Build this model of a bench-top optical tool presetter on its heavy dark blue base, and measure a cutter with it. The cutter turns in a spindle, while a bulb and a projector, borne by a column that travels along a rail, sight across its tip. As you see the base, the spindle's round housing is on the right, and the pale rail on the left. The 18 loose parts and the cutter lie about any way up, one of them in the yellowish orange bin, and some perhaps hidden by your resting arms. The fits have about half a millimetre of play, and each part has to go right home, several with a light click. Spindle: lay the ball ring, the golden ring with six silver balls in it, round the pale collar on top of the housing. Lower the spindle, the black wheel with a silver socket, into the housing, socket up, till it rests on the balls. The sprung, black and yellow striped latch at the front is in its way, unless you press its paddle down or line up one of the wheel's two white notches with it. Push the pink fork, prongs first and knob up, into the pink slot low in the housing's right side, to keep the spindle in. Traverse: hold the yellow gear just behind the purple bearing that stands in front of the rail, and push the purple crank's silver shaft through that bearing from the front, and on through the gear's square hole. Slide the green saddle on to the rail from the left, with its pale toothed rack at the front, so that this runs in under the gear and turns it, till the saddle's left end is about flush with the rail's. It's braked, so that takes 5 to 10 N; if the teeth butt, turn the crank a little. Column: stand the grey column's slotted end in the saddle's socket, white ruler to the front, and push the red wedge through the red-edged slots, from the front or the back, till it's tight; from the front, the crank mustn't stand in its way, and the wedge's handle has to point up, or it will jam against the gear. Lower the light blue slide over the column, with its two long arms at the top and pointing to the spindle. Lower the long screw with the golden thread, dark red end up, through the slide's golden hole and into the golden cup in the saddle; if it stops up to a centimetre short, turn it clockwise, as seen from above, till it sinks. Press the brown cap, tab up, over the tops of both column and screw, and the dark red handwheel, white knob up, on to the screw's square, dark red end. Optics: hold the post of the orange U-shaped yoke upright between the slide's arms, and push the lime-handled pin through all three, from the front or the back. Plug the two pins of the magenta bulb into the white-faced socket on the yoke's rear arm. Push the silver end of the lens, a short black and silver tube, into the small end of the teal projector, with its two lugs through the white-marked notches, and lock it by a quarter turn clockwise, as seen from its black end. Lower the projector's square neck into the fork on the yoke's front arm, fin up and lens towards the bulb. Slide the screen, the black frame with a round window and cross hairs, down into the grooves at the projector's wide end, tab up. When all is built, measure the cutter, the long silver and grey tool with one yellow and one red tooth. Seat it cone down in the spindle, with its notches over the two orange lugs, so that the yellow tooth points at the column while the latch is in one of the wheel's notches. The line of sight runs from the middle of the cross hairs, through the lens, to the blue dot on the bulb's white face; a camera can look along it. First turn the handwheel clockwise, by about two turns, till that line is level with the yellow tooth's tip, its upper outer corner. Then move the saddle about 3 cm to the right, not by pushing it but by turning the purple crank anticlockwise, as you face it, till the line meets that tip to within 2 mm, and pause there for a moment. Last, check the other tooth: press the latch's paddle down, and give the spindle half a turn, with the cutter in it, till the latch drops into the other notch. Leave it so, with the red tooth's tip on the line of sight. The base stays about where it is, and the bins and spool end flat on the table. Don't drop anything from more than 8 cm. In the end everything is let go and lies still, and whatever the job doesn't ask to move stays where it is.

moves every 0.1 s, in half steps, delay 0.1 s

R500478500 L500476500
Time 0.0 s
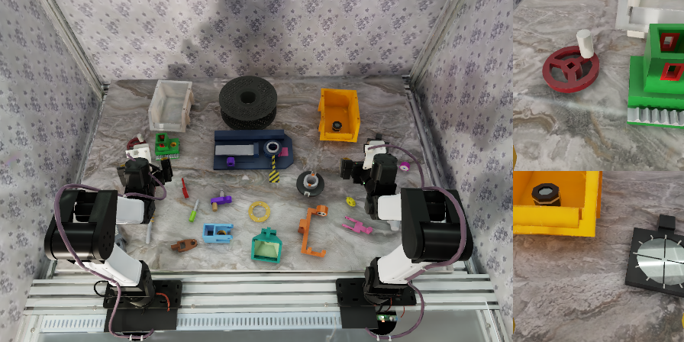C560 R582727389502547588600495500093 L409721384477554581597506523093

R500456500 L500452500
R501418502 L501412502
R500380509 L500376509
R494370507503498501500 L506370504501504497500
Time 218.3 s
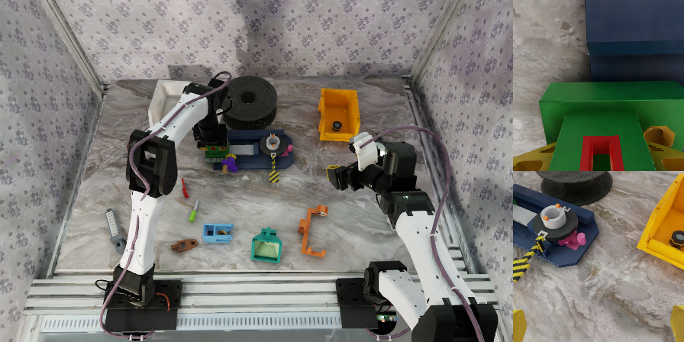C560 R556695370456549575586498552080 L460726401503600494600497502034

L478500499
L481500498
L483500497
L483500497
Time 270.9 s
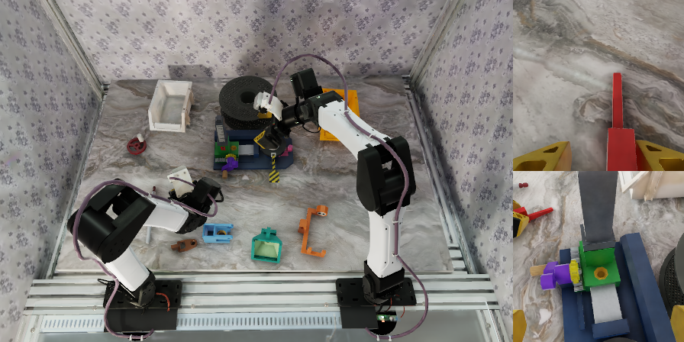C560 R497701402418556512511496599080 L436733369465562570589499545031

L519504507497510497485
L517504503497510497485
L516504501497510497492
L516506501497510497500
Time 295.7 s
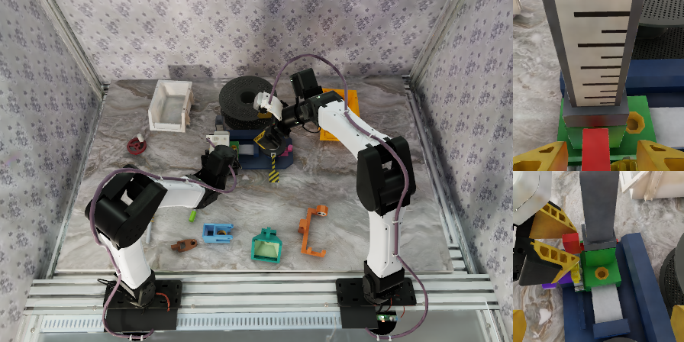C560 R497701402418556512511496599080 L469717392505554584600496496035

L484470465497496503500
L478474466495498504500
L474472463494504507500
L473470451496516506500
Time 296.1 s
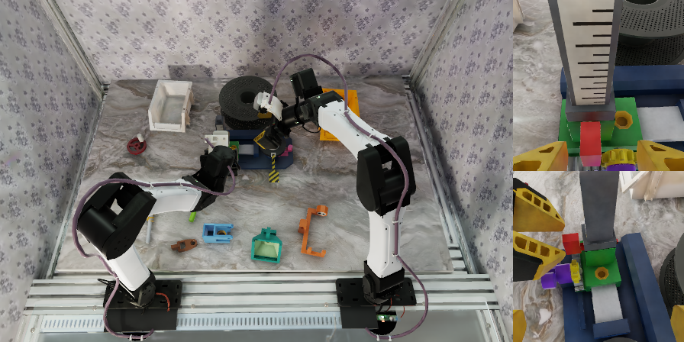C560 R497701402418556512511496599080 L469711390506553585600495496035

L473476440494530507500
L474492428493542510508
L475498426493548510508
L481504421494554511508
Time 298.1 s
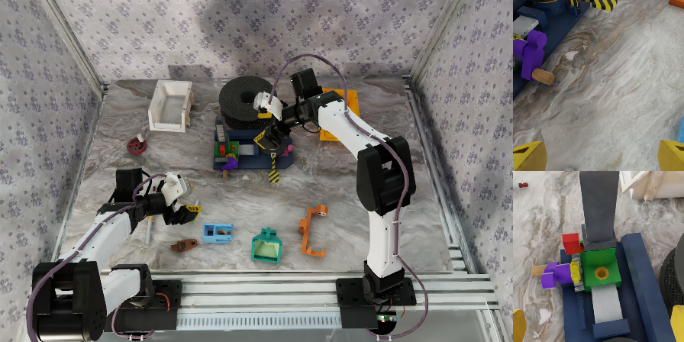C560 R497701402418556512511496599080 L453713351575558531537501407059

L507508429494538492500
L508508430491534491500
L506508431490532492500
L507506433489530490500
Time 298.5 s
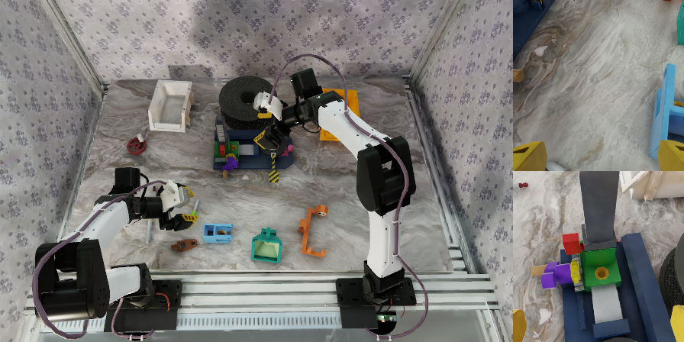C560 R497701402418556512511496599080 L452715347578559521523504403059

L506504436489528490500
L507504433486528489500
L505502434486528489500
L505506434486526489500
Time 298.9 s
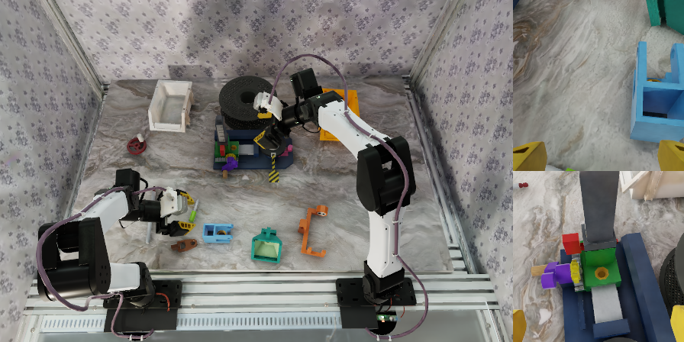C560 R497701402418556512511496599080 L451719343579560510510504401059

L506508436486522489500
L508506439484520490500
L508502446484516490500
L509500452482510490500
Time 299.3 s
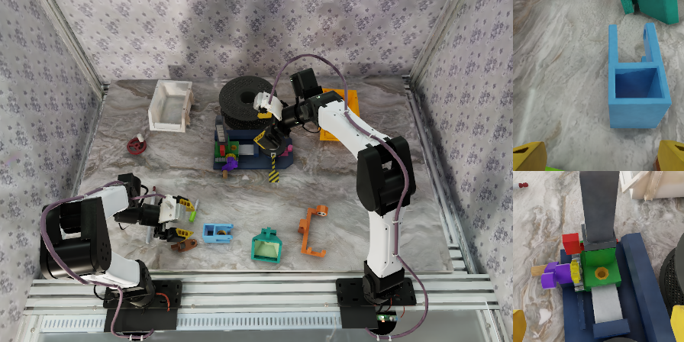C560 R497701402418556512511496599080 L451723339581559503499506400059

L509500456482506490500
L508502459481504491500
L509506461479502492500
L509504461480500494500
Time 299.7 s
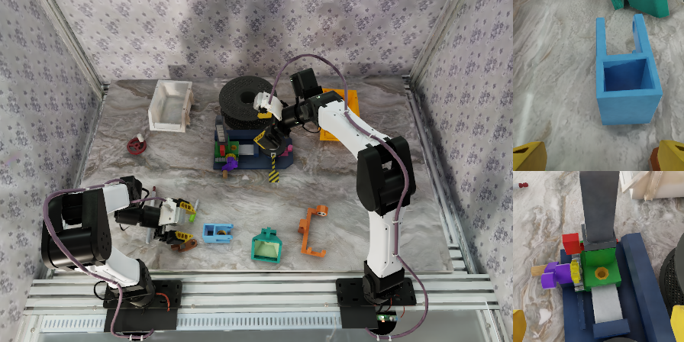C560 R497701402418556512511496599080 L451725338581558500496506400059

L509500463481500493500
L509498463481500493500
L510496460480500494500
L510496458480500494500
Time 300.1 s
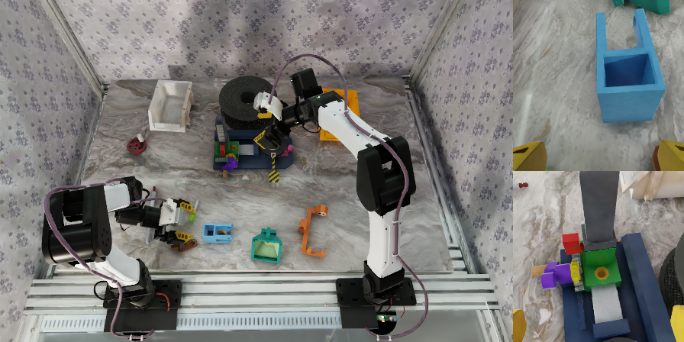C560 R497701402418556512511496599080 L451725339581558501496507400059

L510494458480500494500
L510494458480500494500
L509494461480500494500
L509492467482500495500
L506490475484500494500
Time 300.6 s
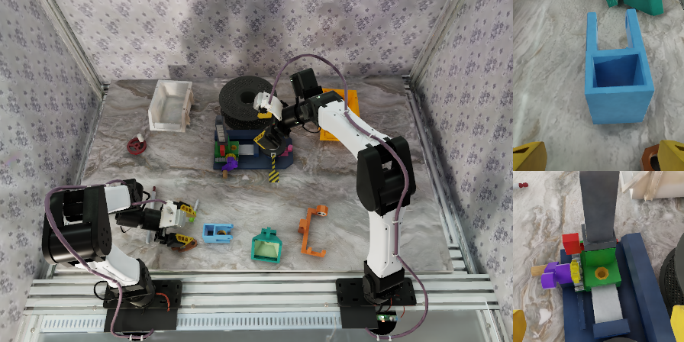C560 R497701402418556512511496599080 L451726336582558498496502400059

L504490480489500494500
L505492487492500497500
L504494494
L502496499
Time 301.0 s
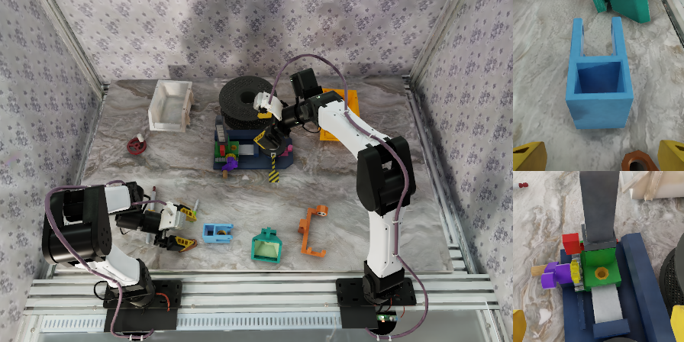C560 R497701402418556512511496599080 L452725334582557495496498400059

L503496501
L501496502
L501498502
hold
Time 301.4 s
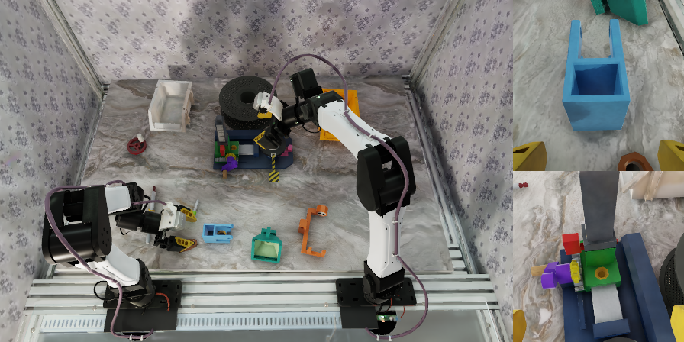C560 R497701402418556512511496599080 L452725334582556495496497400059

L521506503
L537512503502498499500
L535514508
L530514523509496500500
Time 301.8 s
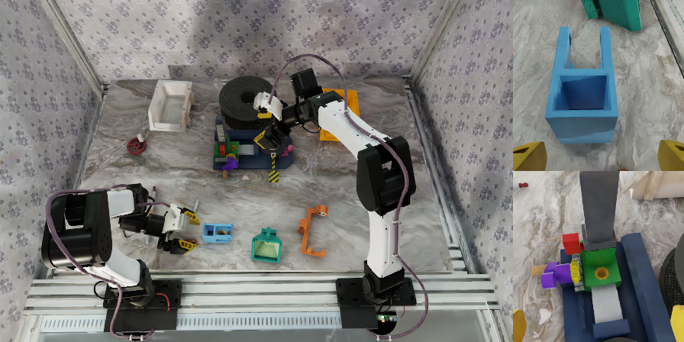C560 R497701402418556512511496599080 L456726330583556492495494400059

L526516532511496499500
L528516527511496499500
L521512528513496499500
L518508529513496499500
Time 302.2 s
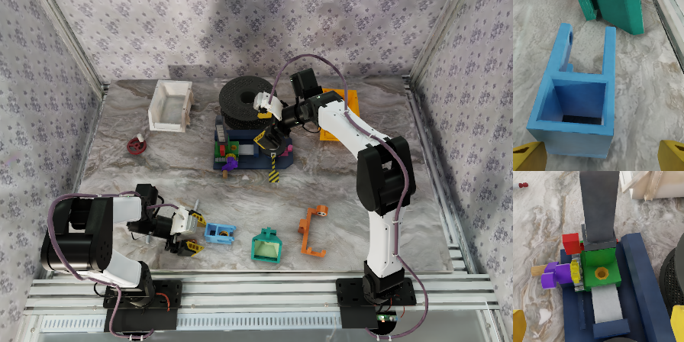C560 R497701402418556512511496599080 L460729331583556493496493400059

L516506530515498500500
L519508527513498500500
L515506524513500500500
L513506525513500500500
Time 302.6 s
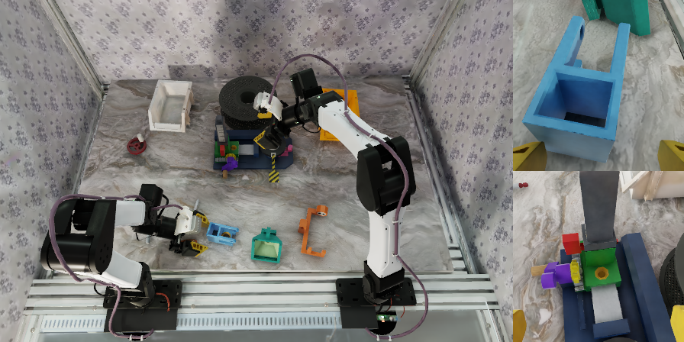C560 R497701402418556512511496599080 L462730331583556493497493400059

L514506526515500500500
L513506523513500500500
L507504521513500500500
L504502523513498500485
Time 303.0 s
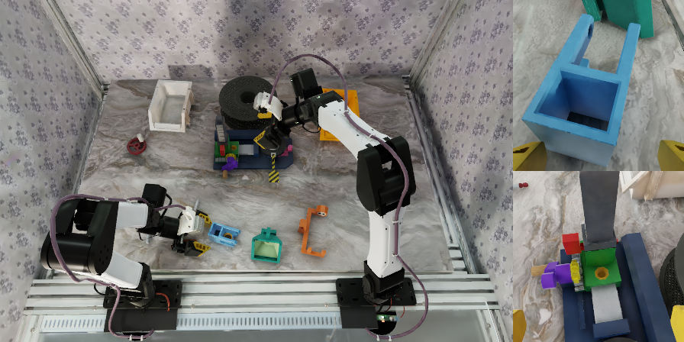C560 R497701402418556512511496599080 L463730332583556494497494400059

L503502521513500500485
L504502518512500501492
L503502521513500500500
L504502518511500499500
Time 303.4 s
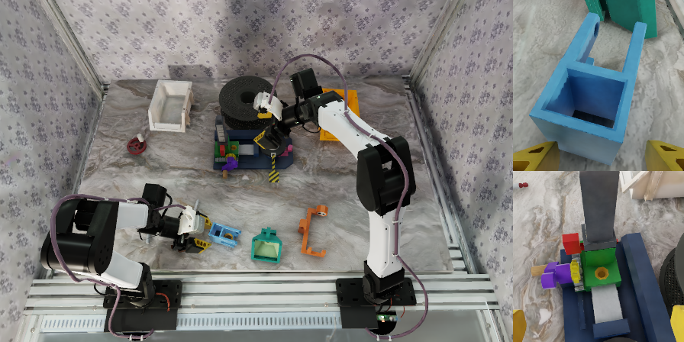C560 R497701402418556512511496599080 L463730333583556495497495400045

L501502513509500500500
L501502506504500500482
L499504503501500502482
L500504500499500503491
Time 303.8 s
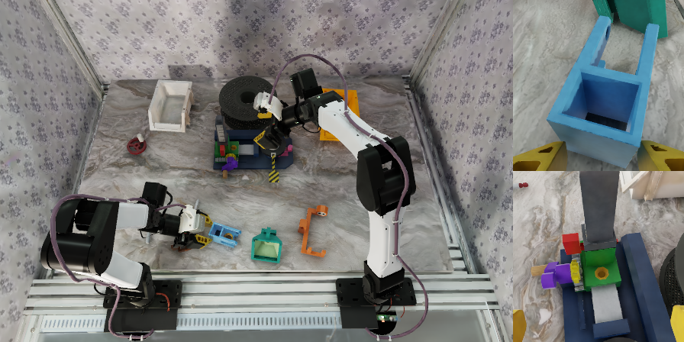C560 R497701402418556512511496599080 L464730334583556497497499400027

L499504498
L499504498
L497504499
hold
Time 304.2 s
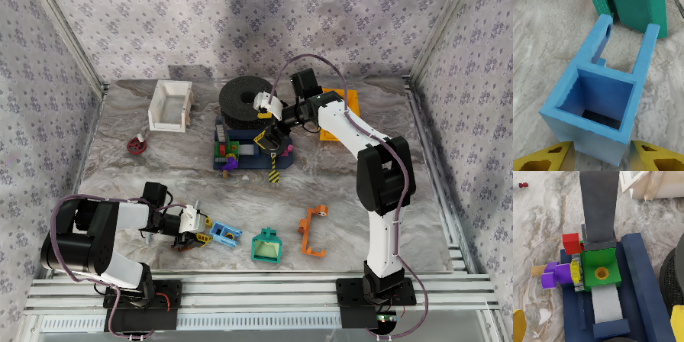C560 R497701402418556512511496599080 L464730334583556497497499400027

hold
hold
hold
L500502500
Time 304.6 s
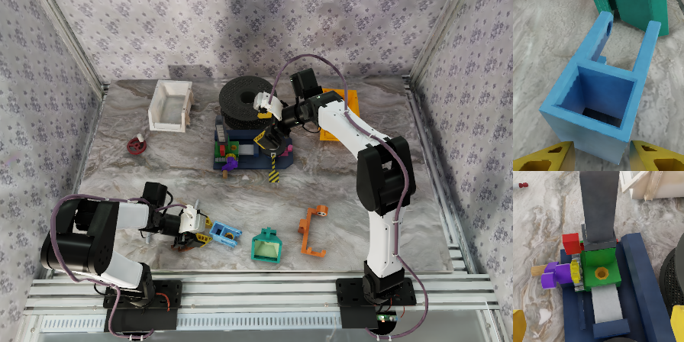C560 R497701402418556512511496599080 L464730334582556497497499400027

L501502502
L501500502500500500532
L501500502502500499532
L501498502502500499517
L501498502
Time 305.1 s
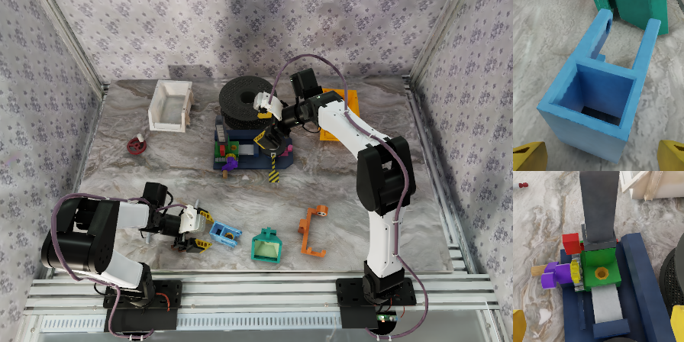C560 R497701402418556512511496599080 L464731334582557497497499400059

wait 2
L484490503
L469480503
L457472502
L459468501
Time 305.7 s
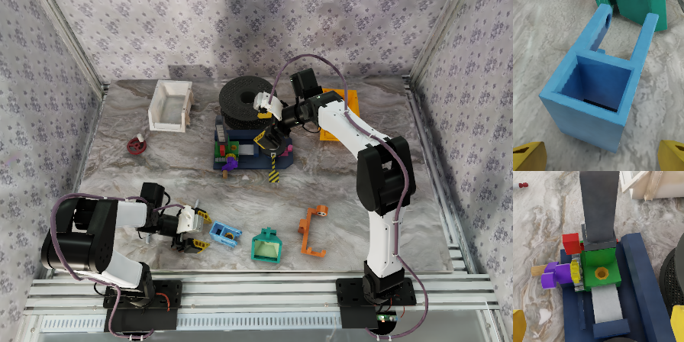C560 R497701402418556512511496599080 L459729336582557500499500400059

L467472491
L481480482495504498500
L484482483493504499500
L484482490493504499500
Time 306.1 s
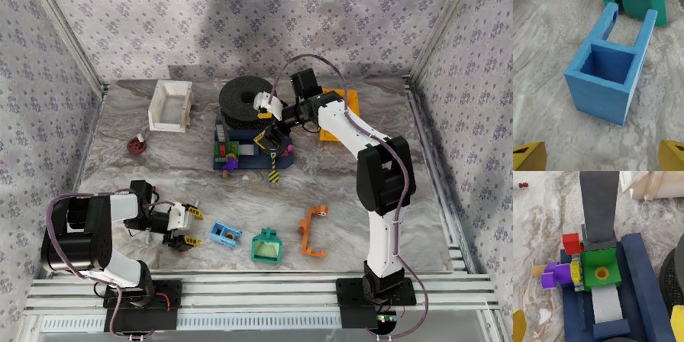C560 R497701402418556512511496599080 L456727335582557499498501400059

L480480496
L480482496
L481482491
L481482491495502498500
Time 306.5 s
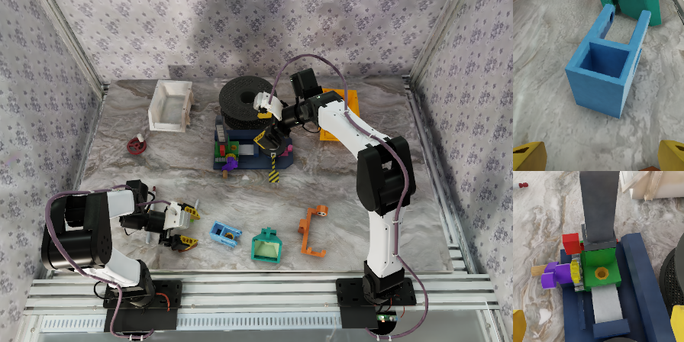C560 R497701402418556512511496599080 L453726335582557499498501400059

L486484493495502498500
L492488493493502499500
L497488493493502499500
L496490495493500499500
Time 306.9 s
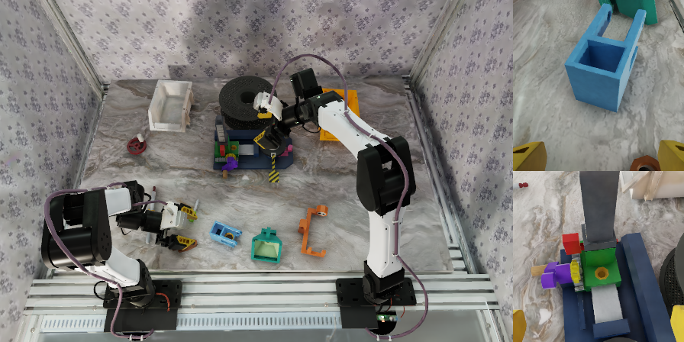C560 R497701402418556512511496599080 L452725335582557498497501400059

L496490495493500499500
L496490495493500499500
L496492495494500501500
L498494495
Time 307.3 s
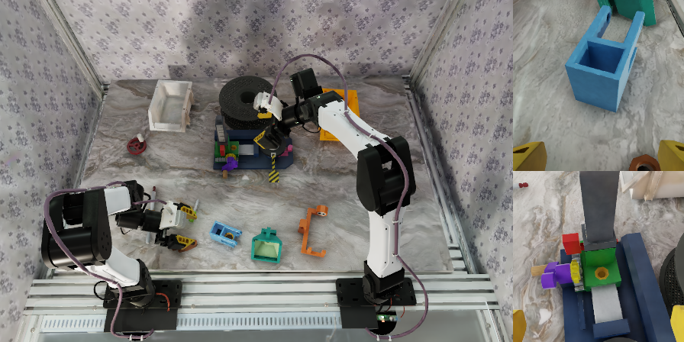C560 R497701402418556512511496599080 L452724335582557498497501400059

L499496494
hold
hold
hold
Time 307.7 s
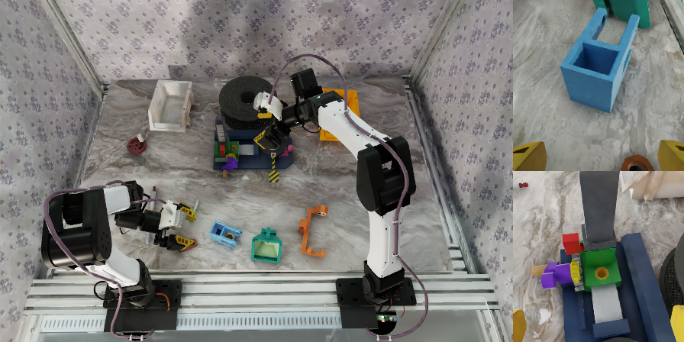C560 R497701402418556512511496599080 L452724334582557496497498400059

hold
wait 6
L510500507503512507500
L520502511507524515500
L528502514507532521500
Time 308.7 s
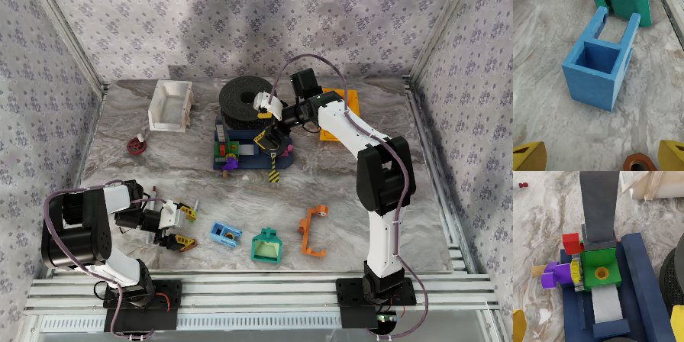C560 R497701402418556512511496599080 L453723336581559494492501400059

L530508508503534525500
L519510502498522521500
L515512500495518518500
L513516494492516517500
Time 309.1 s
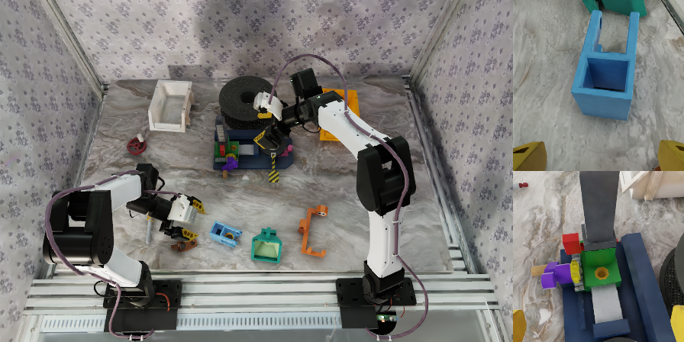C560 R497701402418556512511496599080 L457723338573567486477505403059

L515514495492520517500
L513514494491516515500
L512514492491514515500
L514514492492516517500
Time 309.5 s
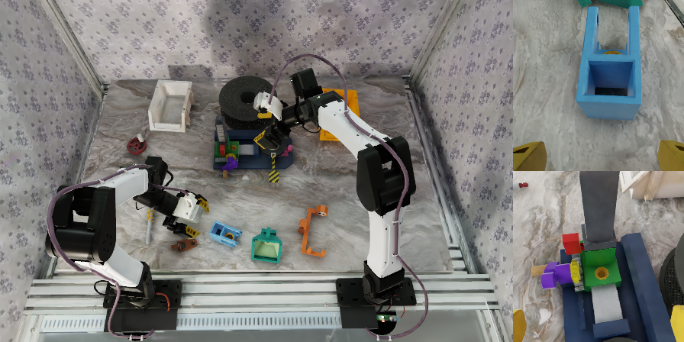C560 R497701402418556512511496599080 L460723339566572481468505405059

L514514492491516515500
L510514493491510513500
L504514489489504509500
L500514487490502507500
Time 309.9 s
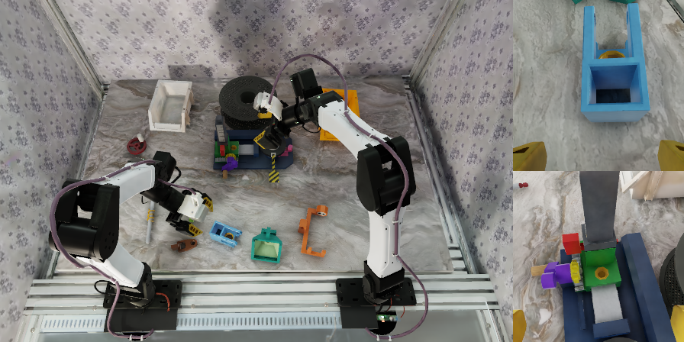C560 R497701402418556512511496599080 L461723340561576478462504408059

L501512488489502505500
L504512489490502502500
L504510489490502502500
L502508490492502501500
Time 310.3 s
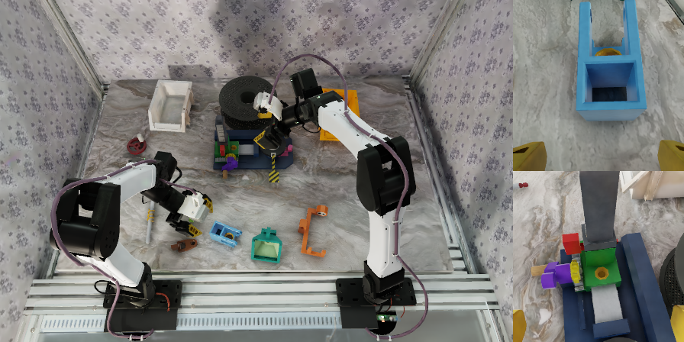C560 R497701402418556512511496599080 L461724339560576475461501408059

L502504495
hold
hold
hold
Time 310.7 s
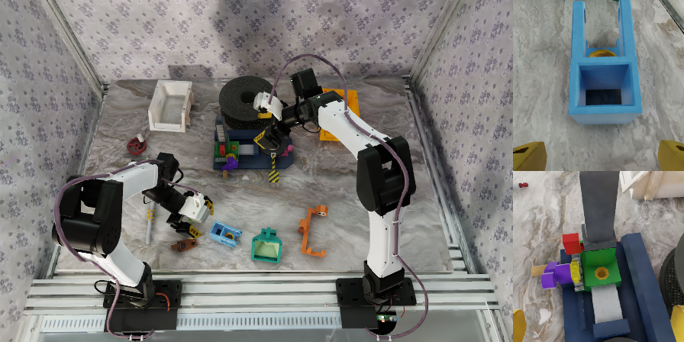C560 R497701402418556512511496599080 L462725339560576474461499408059

hold
L515514493
L525524488
L525526488
L523532492
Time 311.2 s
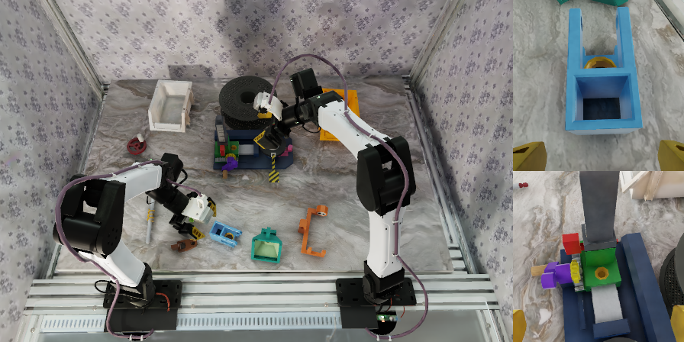C560 R497701402418556512511496599080 L465726337558576471459497409059

L520530495505494498500
L521530497507496497500
L515524500506496495500
L515520504506496495500
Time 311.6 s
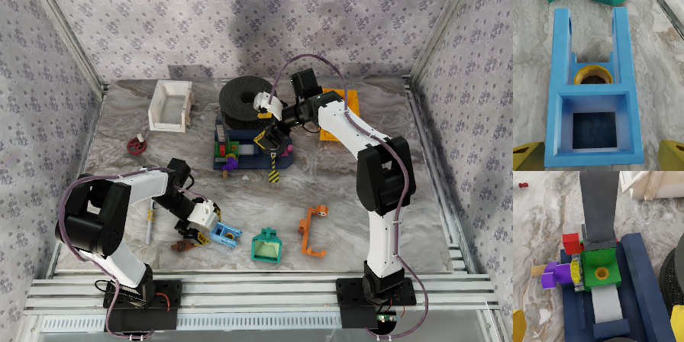C560 R497701402418556512511496599080 L467729335558576471460496408059

L515518504506496495500
L516520497505498496500
L516520497504498494500
L514520498504498494500
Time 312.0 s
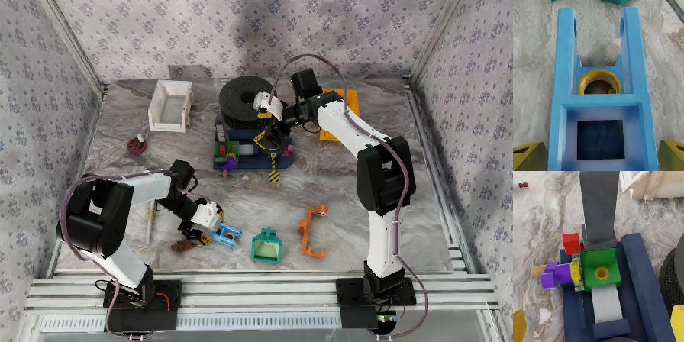C560 R497701402418556512511496599080 L469731335558577472461496408059

L511516499504498494500
L509512500506498493500
L507508501506500493500
L504508498504500494500
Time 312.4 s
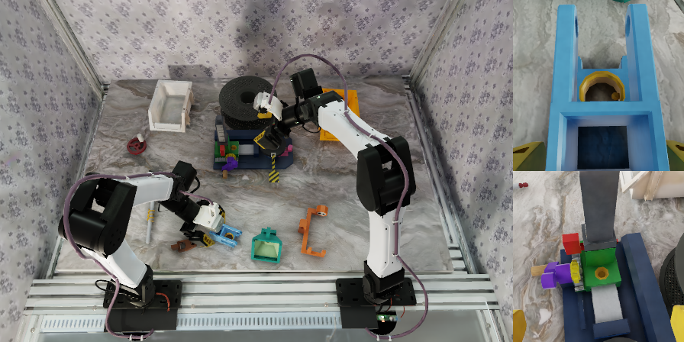C560 R497701402418556512511496599080 L470732335558577473461497408059

L504506498504500494500
L504506498504500494500
L504504500504500494500
L505500502504500494500
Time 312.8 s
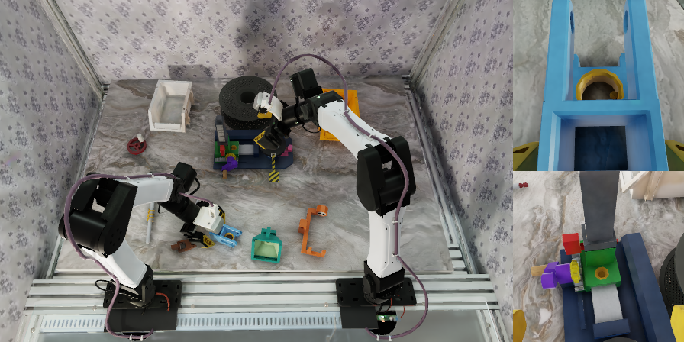C560 R497701402418556512511496599080 L469733335558577473461497408059

L505498502
hold
hold
hold
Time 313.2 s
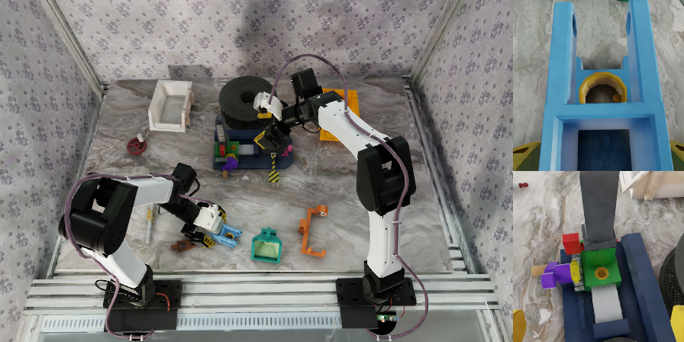C560 R497701402418556512511496599080 L470733335560576474461500408059

hold
L499500498500500500485
L499500498500500500485
L500500500500500500492
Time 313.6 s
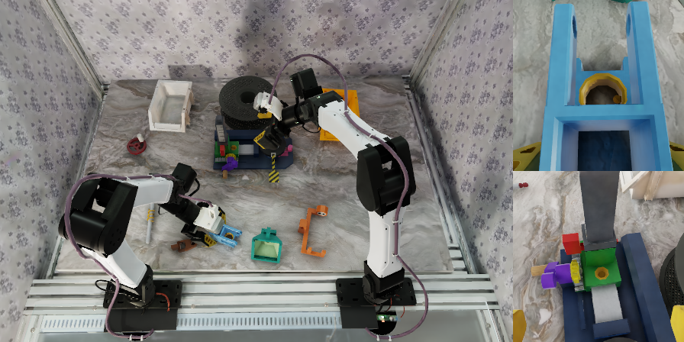C560 R497701402418556512511496599080 L470733335560576474461499408045

hold
hold
hold
L499498503500500500482
L499498503500500500482
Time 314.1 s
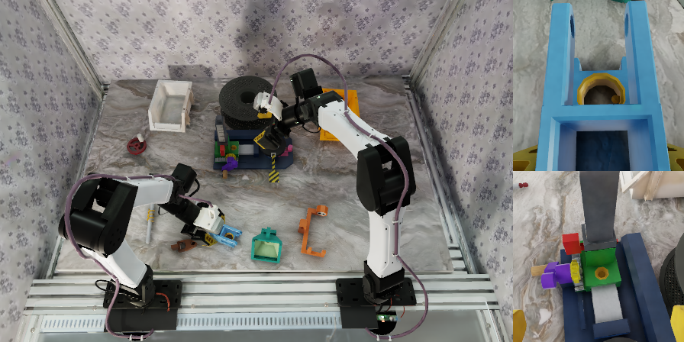C560 R497701402418556512511496599080 L470733335560576474461499408039

L501498502500500500488
L501498502500500500488
L501498502500500500488
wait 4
L500494500
L500488500
L500482500
L500476500
L501470502
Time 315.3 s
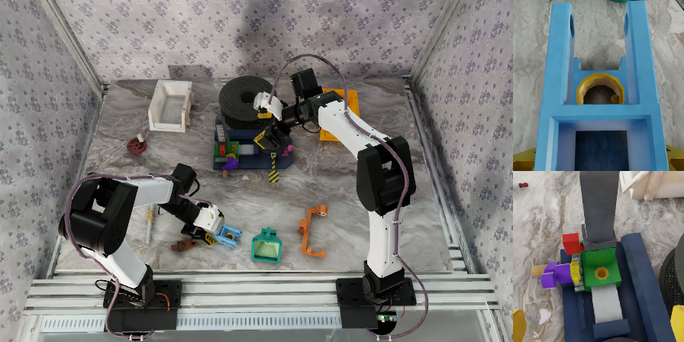C560 R497701402418556512511496599080 L470733334560576473461498408039

L500464504
L499454503
L498448501
L491444495
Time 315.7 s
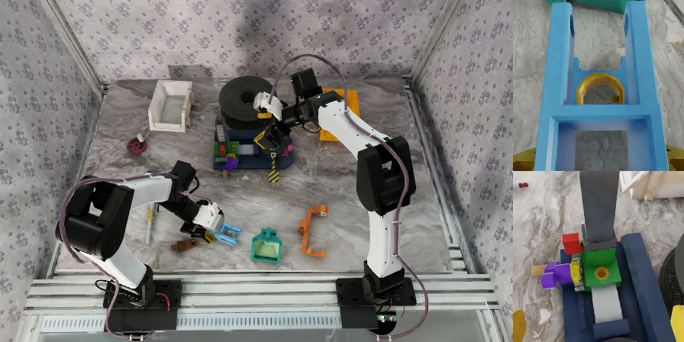C560 R497701402418556512511496599080 L470729335560576474461499408039

L484442490
L474440486499498503490
L466438487
L472420520499492503490
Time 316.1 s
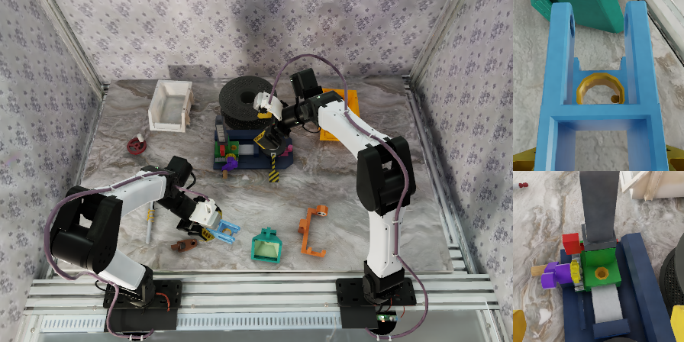C560 R497701402418556512511496599080 L468721334560576475462499408039

L480406549499490503490
L492396574499486503490
L494398578497486503490
L495412575489484505490
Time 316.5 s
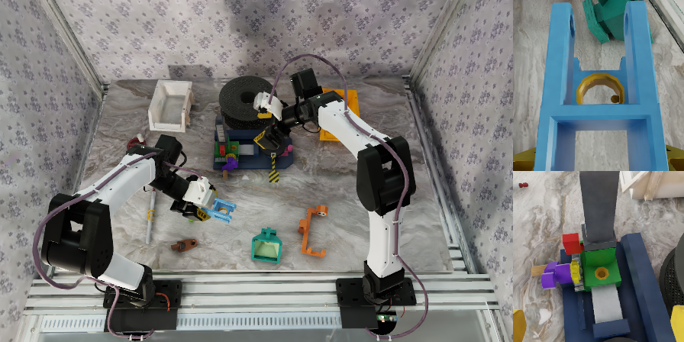C560 R497701402418556512511496599080 L468704347563576483467507406039

L495420575485480505490
L495424581483478506490
L496426588482476504490
L493438582484476503490
